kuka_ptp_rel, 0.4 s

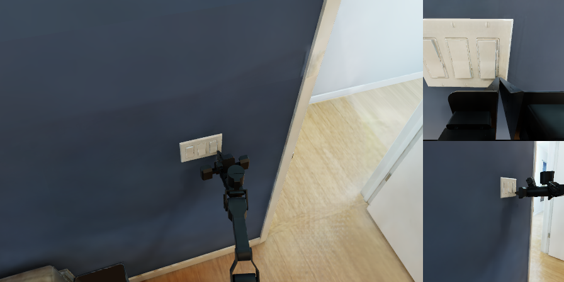R joints -15 114 101 10 -15 0, 604 -113 362, 100 1 -5, 1 -100 -1, 0. Camera -129 149 1377, 61 -19 -77, -30 -95 0

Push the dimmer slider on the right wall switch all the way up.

PTP_REL {A1 -0.02, A2 0.04, A3 1.49, A4 -1.46, A5 -0.02, A6 0.00}
